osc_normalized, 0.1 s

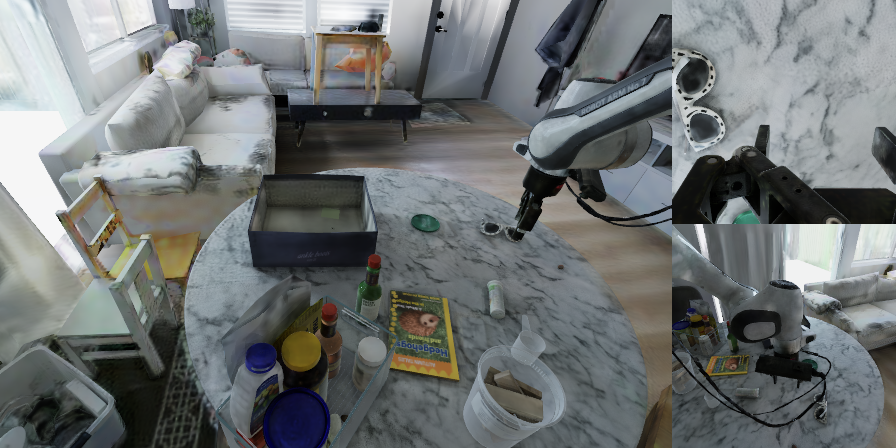R 528 -324 116, 3 -2 -100, -36 93 -2, 77. Camera 371 443 586, 57 -55 -61, -66 -75 5

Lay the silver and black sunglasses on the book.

[0.039, -0.079, -0.017, 0.000, 0.000, 0.000, -0.75]
